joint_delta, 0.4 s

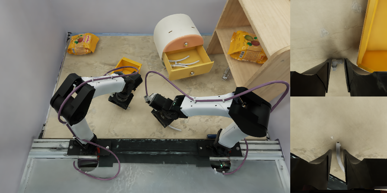R joints 64 91 46 -27 8 18, 136 -55 16, 25 22 -94, 69 -72 2, 26. L joints -38 98 55 -50 -19 -105, 229 152 17, 16 29 -94, 91 -41 3, 33. Camera -168 31 879, 46 1 -89, 1 -100 -1

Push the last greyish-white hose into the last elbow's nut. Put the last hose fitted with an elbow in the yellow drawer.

R500500500501499500474 L499501500500499499467
